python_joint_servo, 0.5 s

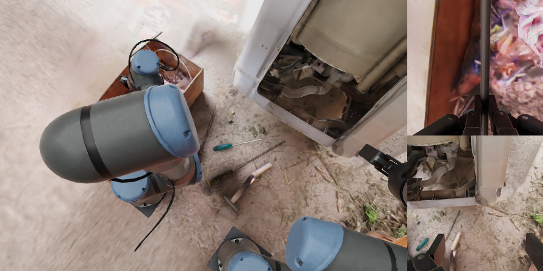R joints -72 -54 -112 -77 82 16, 377 -264 671, 47 2 -88, 0 -100 -2, 88. L joints -36 -91 -149 -17 107 40, 256 470 286, -11 35 -93, 25 -90 -37, 10. Camera 76 1 1232, 20 15 -97, 60 -80 0
right.servo_j([-1.258, -0.946, -1.951, -1.337, 1.439, 0.275])
right.gripper.move(0.088)
left.servo_j([-0.634, -1.591, -2.592, -0.293, 1.868, 0.693])
left.gripper.move(0.010)

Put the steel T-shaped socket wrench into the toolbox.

left.servo_j([-0.275, -2.111, -2.675, 0.226, 1.553, 0.852])
left.gripper.move(0.000)
